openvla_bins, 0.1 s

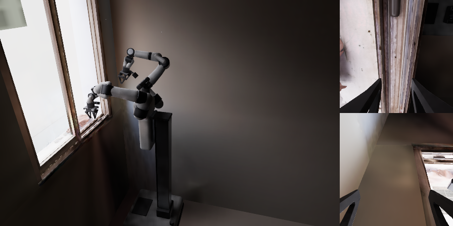R -394 -277 2029, -29 79 54, -27 48 -84, 89. L -622 35 1913, 0 91 42, 97 9 -20, 39. Camera 1017, 0 -89 -45

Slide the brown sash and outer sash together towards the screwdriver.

128 128 128 128 128 128 252 125 133 117 116 126 130 137
